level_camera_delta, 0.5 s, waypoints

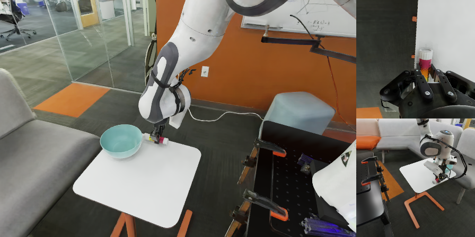R -66 593 601, -5 100 1, -28 0 -96, 29. Camera 610, 3 61 79, 100 -4 0

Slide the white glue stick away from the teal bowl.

R565480440500474499471
